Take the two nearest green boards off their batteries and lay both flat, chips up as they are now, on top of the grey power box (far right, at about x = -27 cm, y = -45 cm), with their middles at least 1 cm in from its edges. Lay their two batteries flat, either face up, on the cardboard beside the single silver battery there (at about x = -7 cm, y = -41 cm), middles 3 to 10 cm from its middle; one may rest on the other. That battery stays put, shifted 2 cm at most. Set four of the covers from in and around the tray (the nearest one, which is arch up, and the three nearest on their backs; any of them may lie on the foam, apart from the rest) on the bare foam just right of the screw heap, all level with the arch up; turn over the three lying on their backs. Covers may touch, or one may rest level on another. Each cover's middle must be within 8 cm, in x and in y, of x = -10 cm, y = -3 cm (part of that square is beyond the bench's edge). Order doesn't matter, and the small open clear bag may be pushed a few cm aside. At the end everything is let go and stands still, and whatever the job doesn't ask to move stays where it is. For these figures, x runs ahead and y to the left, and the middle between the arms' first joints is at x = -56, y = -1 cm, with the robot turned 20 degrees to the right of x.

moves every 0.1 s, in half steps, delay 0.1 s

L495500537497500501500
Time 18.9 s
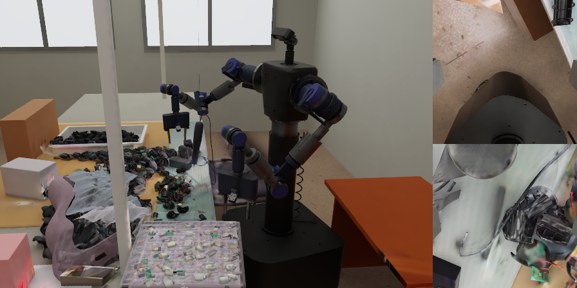C519 R435692802501600498406500465090e473658867 L516690582499600500411500545090e561677617

R498502506 L490502573495502502500
R500502506 L452506585484506509468
R501500504 L414510579471508515468
R499500504 L389512560465510519484
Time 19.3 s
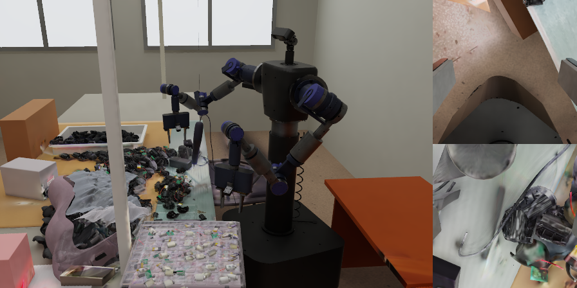C519 R435692802501600498406500465090e472658867 L508691595494599490412499547067e563678626

R499502504 L379514541463510519500
L375514529463508521500e502500482
L372512530460510522500e497498467
L379516524463510521500
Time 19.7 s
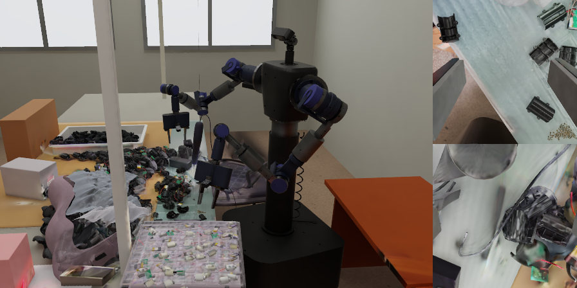C519 R435692802501600498406500465090e472658867 L482693604477591465414498552058e564678630

L379516524467508520500
L404528512476506513500e474486478
L425538501485504507500e477488468
L459540489492502504500
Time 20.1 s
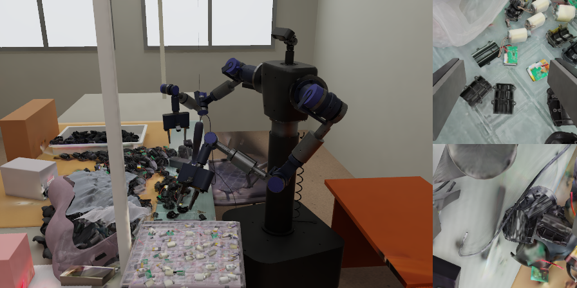C519 R435692802501600498406500465090e472658867 L459698609464578449417499556058e561677627

L484538486
L497524490
L502510494e498498487
L501502496e496498488
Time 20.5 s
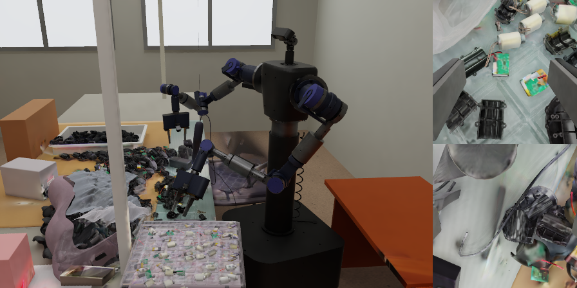C519 R435692802501600498406500465090e472658867 L455704607463576447418499557058e561676624

hold
hold
L503502497
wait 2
L497520490500504500472
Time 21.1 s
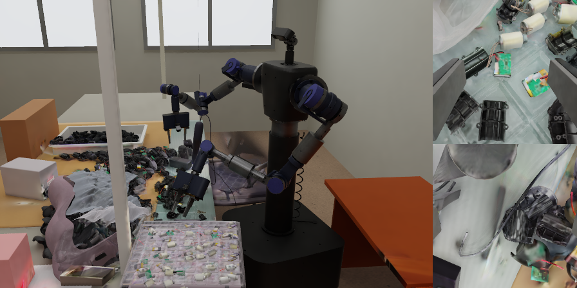C519 R435692802501600498406500465090e472658867 L455704607463576447417499556058e561676622

L493538483500506500472
L494544481501506498488
L495540483501506498500
L496530488
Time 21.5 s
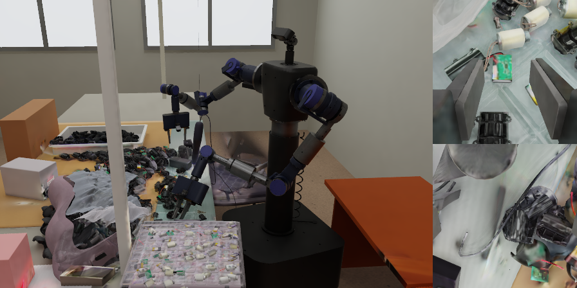C519 R435692802501600498406500465090e472658867 L454710604461576449420499560032e563677620

L496524492e503500480
L497512497e500498483
L499502496
hold
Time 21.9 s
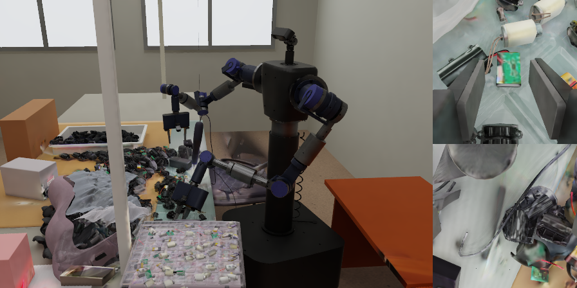C519 R435692802501600498406500465090e472658867 L454715602461577449420500560031e564677617

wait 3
L499502502
L497502503
L497502501500500500495
L500504500500500500495
L500504500
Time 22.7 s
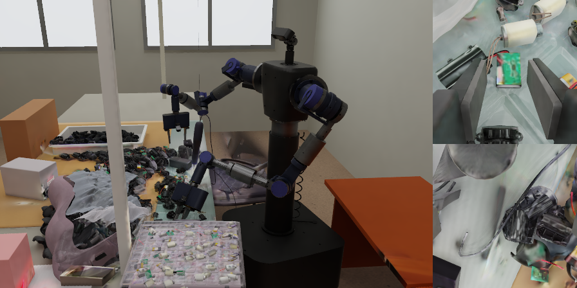C519 R435692802501600498406500465090e472658867 L453715602461577449420500560028e564677617

L500504500
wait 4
L500502500
L500504500
hold
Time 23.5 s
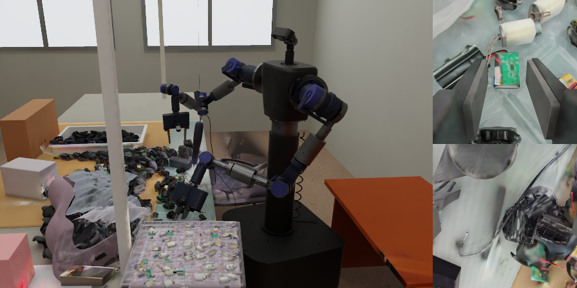C519 R435692802501600498406500465090e472658867 L453716602461577449420500560027e564677617

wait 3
L500500500499500502495
L500500500500500500495
L500502500500500500495
L498498499499500502495
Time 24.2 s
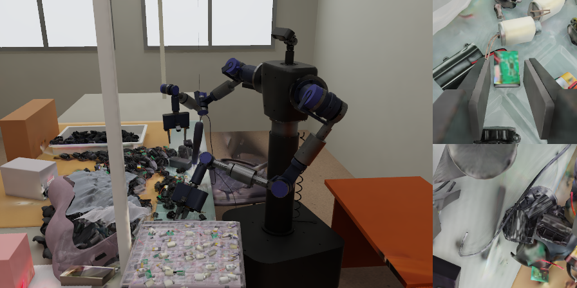C519 R435692802501600498406500465090e472658867 L453716602461576449420499560022e564677617

L500500500500500500495
L500500500500500500495
L500500500500500500495
L500500500500500500507
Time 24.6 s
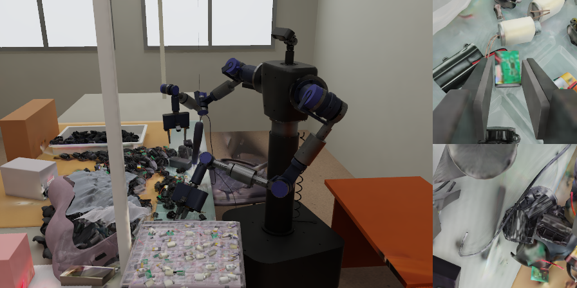C519 R435692802501600498406500465090e472658867 L453716602461576449420499560020e564677617

hold
hold
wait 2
L503490503
L504480506
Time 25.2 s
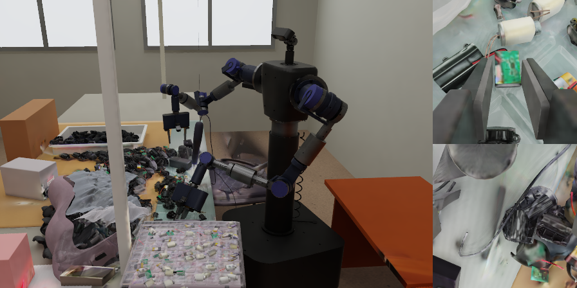C519 R435692802501600498406500465090e472658867 L453716602461576449420499560020e564677617

L507474509
L507470509
L504482506
L501494503
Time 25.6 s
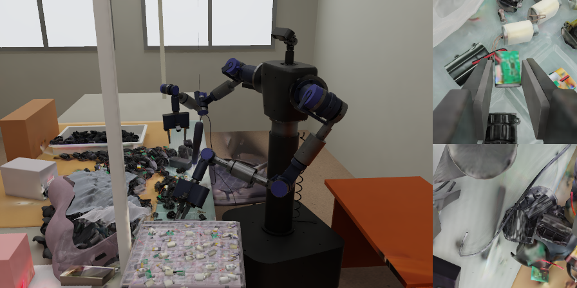C519 R435692802501600498406500465090e472658867 L455712604461577449420500560020e564677617

hold
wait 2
L507468511500502500500
L513438522500506500500
L507424558500516500500
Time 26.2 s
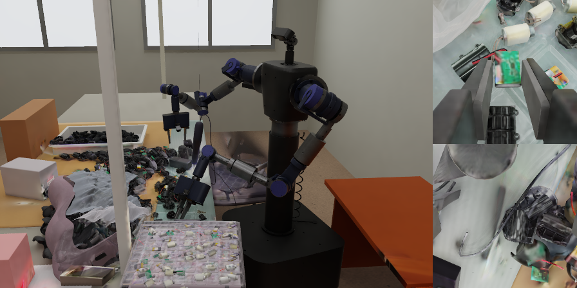C519 R435692802501600498406500465090e472658867 L456707606461577450421500561020e563677618

L498424587500524500500
L481452612500530500500
L466480622500532500500e474486520
L461494626502536501500e474484514
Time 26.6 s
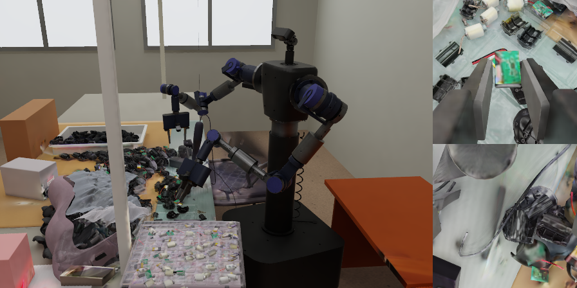C519 R435692802501600498406500465090e472658867 L454694624452577457434500575020e560675623

L459498624500538500500
L461500624500538500500
L461498626500540500500
L461498626500542500500e464478504
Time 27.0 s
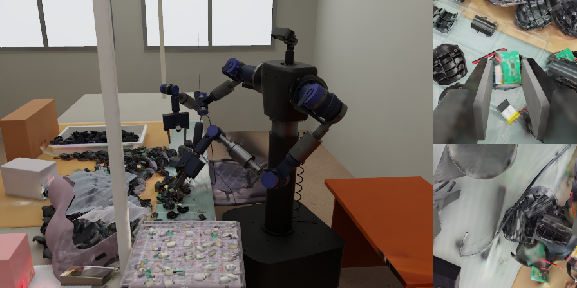C519 R435692802501600498406500465090e472658867 L446694651442577472457500590020e554672627

L461498626502542501500e460472498
L460498622499542502500
L459498624499540502500
L461498626500540500500
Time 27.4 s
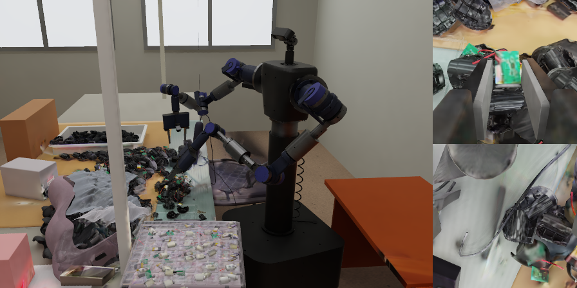C519 R435692802501600498406500465090e472658867 L437694677436576492487500599020e547667630

L461498626502540501500e449454518
L461498626502536501500e444448520
L460496622500534500500
L458508617500530500500
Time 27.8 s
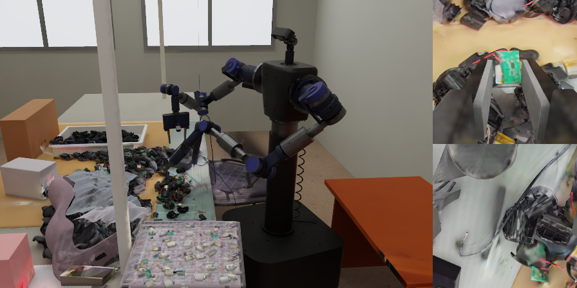C519 R435692802501600498406500465090e472658867 L429694704436577510515500599020e538658635

L456524610500526500500
L463542574500520500500e469454533
L470554542502512501500e477464517
L476546515
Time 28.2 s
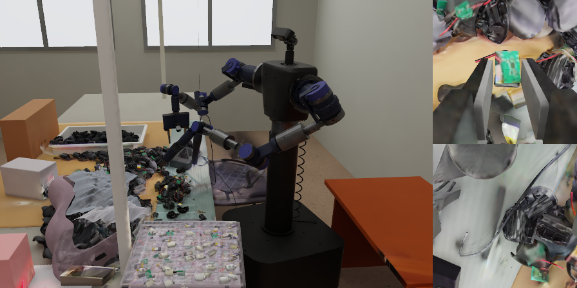C519 R435692802501600498406500465090e472658867 L421701724439576522533499594020e531649645

L485534507
L494516504
L499504502e494494498
Le493494495
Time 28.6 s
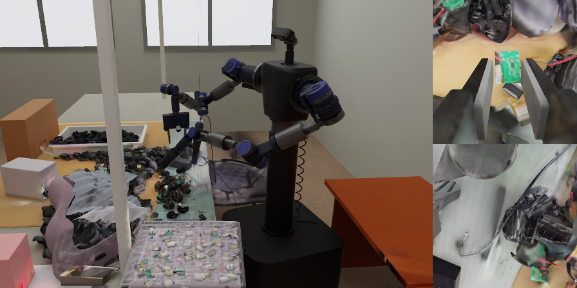C519 R435692802501600498406500465090e472658867 L418707724439576522534499594020e530647647

hold
hold
hold
L491502471
L483502441
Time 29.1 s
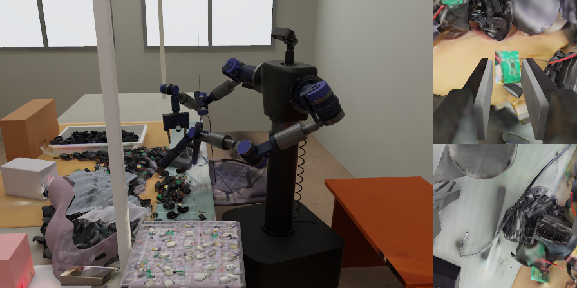C519 R435692802501600498406500465090e472658867 L418707724439576522534500594019e529646646

L482512449
L485518471
L491512488e490488488
L498504495e489488490
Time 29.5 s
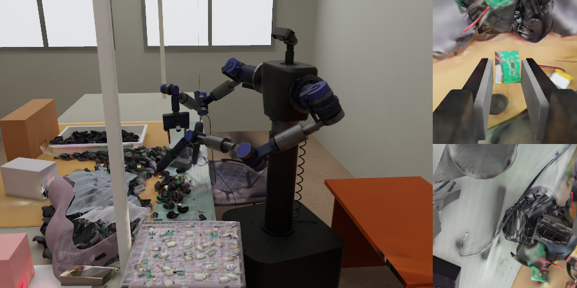C519 R435692802501600498406500465090e472658867 L415709716439576522534499594019e529647641

hold
hold
hold
L491516501
L482532502
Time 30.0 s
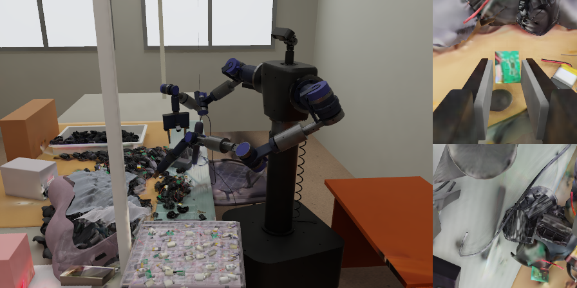C519 R435692802501600498406500465090e472658867 L414711715440576522534499594019e528646640

L487526502
L494512504
L499506504500502500514e492488499
L500502500500500500508e491490495
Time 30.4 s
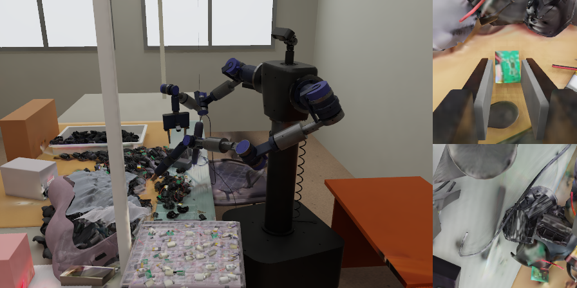C519 R435692802501600498406500465090e472658867 L412715716440576522534499594024e528645643

L497500497
hold
hold
hold
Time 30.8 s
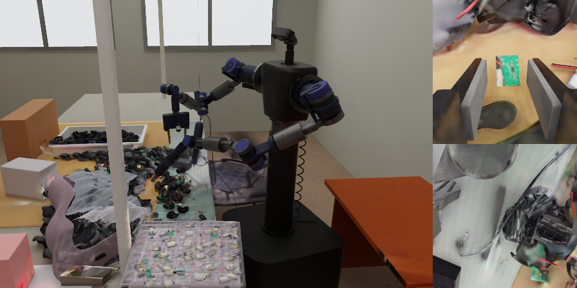C519 R435692802501600498406500465090e472658867 L412715715440577522533499594028e527644642

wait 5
L507482498
L514466497
L524440485
L532422477498498499500
L541424445498494499500
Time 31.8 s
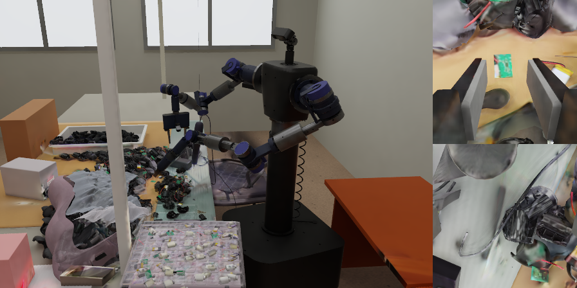C519 R435692802501600498406500465090e472658867 L417706714440577522534499594028e526645634

L549428418500494500500e504512395
L546462385500492500500e521524384
L543488375500492500500
L543502371500490500500
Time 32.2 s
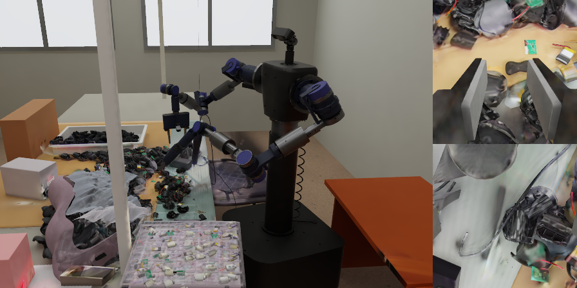C519 R435692802501600498406500465090e472658866 L426693697439577520530499595028e529648615

L543502371500490500500
R491500465500496500500 L544504373500490500500
R483502430500492500500 L543504371498490499500e567530416
R474502395500478500460 L544504371498492499500e571528422
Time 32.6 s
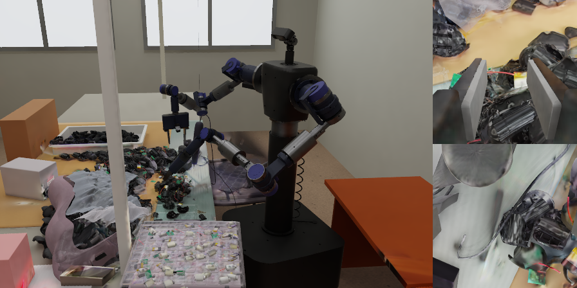C519 R434692798501600499407501464090e470658862 L435694671437577515523499597028e539653594

R468502376499466502460 L544504373500490500500
R467500367499458502460 L544504371500490500500
R467500367499454502474 L544504373500490500500
R467500367499452502488 L544504371500492500500
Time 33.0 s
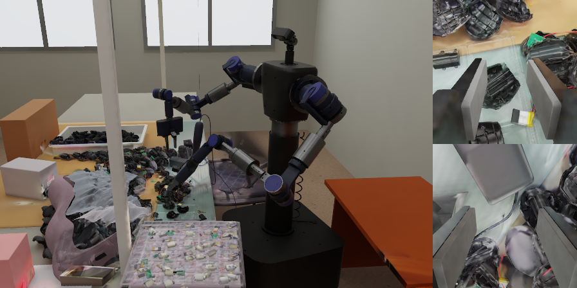C519 R428693773501600499420501441037e461657841 L444694644436576511516500599028e554657577

R467500369499450502500 L544502373500492500500
R469500369499452502500 L539514376499492497500e582502445
R469500369499452502500 L532526382499494497500e582504455
R472524377500458500500 L511552423
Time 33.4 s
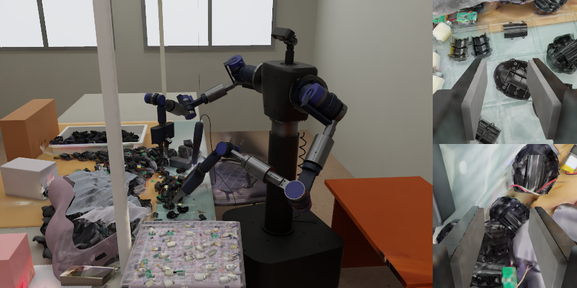C519 R421694746501600499446500416030e454651819 L452695618436576507511500599028e569656563

R473546386500464500500e510482397 L492570459500496500500
R485562437501478503500e522506440 L486558486
R500566477499492502500 L488542498
R503540497 L493520502
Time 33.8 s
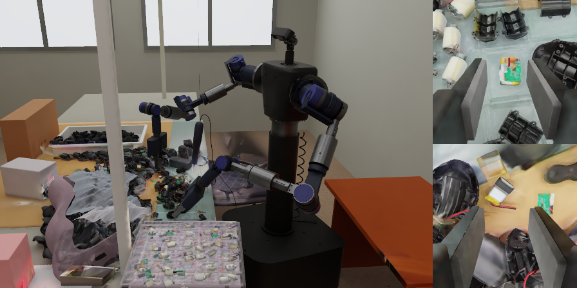C519 R417704726499600498466498406029e455648802 L451706610436577506509499600028e576658562

R502512501 L498506499
hold
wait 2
R500512500500500500495
R497526501500500500495
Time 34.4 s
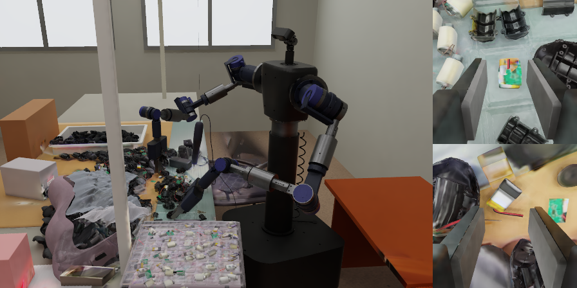C519 R417708727500600499466499406028e456650803 L450708610436577506509499600028e576658562

R499530502500500500495
R500530500500500500495
R500522500500500500495e516514491
R500516500501500498495e515512488
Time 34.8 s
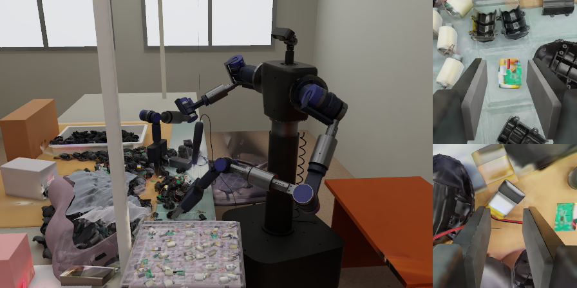C519 R416713727499600499466499406020e458652803 L450708610436577506509499600028e576658562

R503508499501500498495
R503502499500500500495
R500500500500500500495
R500500500500500500495
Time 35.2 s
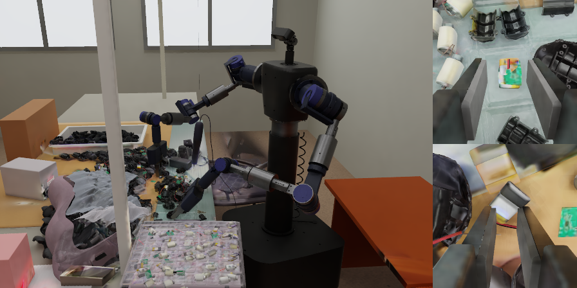C519 R416715727500600499466499406013e459653802 L450708610436577506509499600028e576658562

R500500500500500500495
hold
hold
hold
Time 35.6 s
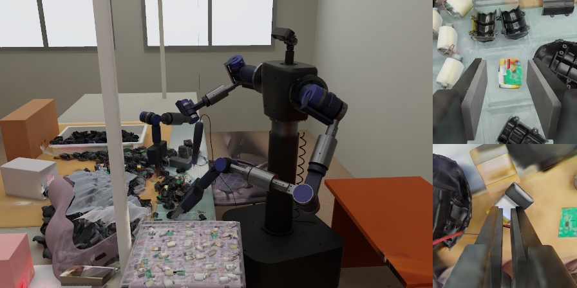C519 R416715727500600499466499406005e459653802 L450708610436577506509499600028e576658562

hold
R500504500
R500506500
R500506500
R500506500
R492502504
R485500505
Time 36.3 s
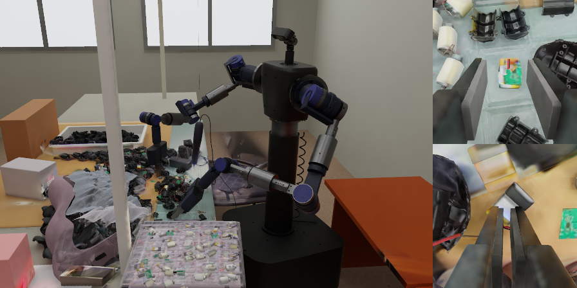C519 R416715727500600499466499406005e460653802 L450708610436577506509499600028e576658562

R479500505e505502491
R476500506e506502489
R488502504
hold
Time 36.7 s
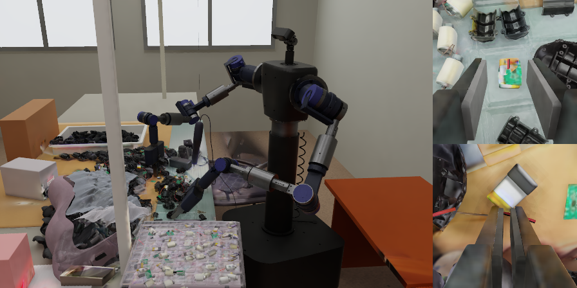C519 R412716729500600499466499406005e460653801 L450708610436577506509499600028e576658562

hold
hold
R500494500500500500495
R500490500500500500495
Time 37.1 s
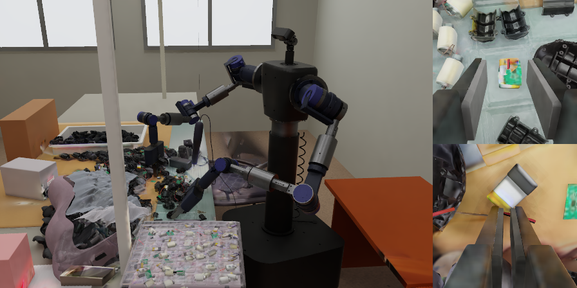C519 R412716729500600499466499406002e460653801 L450708610436577506509499600028e576658562

R516492491
R531496484
R521504489
R505510498500500500507
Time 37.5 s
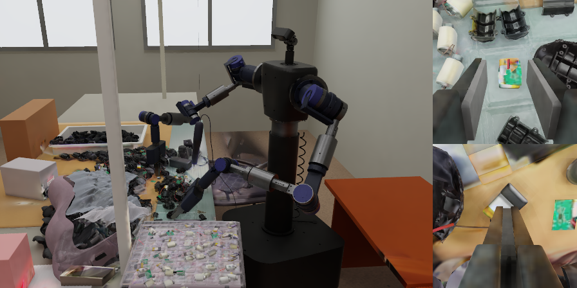C519 R415714726500600498466499406000e461654800 L450708610436577506509499600028e576658562

R500510500e513510492
R502510501e514510490
R497506501
R489502502
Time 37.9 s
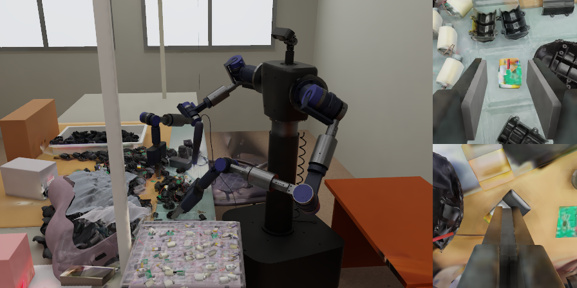C519 R416716727500600499466499406000e463655799 L450708610436577506509499600028e576658562

R483502505
R480500508
R488500504
R495502502
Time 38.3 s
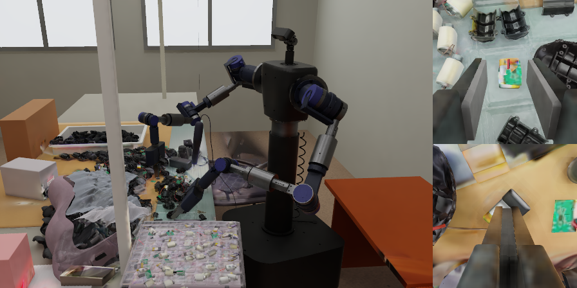C519 R414716726501600498467499406000e462654798 L450708610436577506509499600028e576658562

hold
hold
R495500509
R492500516
R493496512
